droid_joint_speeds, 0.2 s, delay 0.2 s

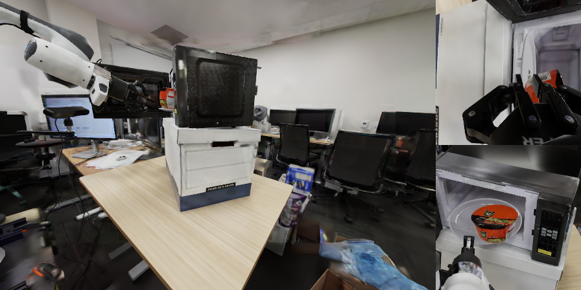R joints -41 -48 58 -149 132 173 6, 517 46 395, 93 -9 -36, 35 -18 92, 23. Camera 127 -601 388, 80 55 -24, 58 -82 5

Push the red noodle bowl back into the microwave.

[0.29, -0.12, -0.43, -0.24, -0.43, -0.03, -0.01, 0.96]
